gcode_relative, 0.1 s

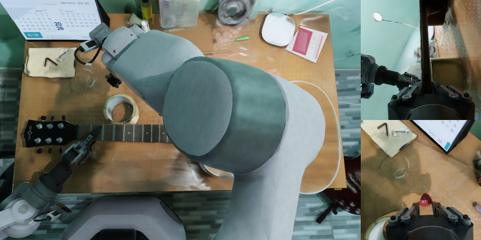R 571 -54 66, 18 20 -96, 73 -68 -1, 25. L 413 -4 90, 77 -64 -1, -1 1 -100, 20. Camera 299 -193 869, 18 -4 -98, -1 -100 4

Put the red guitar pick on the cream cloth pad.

T1 G91 G1 X7.3 Y20.7 Z-0.1 A1.5 B-2.1 C-0.1 S21.3
T2 G91 G1 X0.0 Y0.0 Z0.0 A0.0 B0.0 C0.0 S0.0
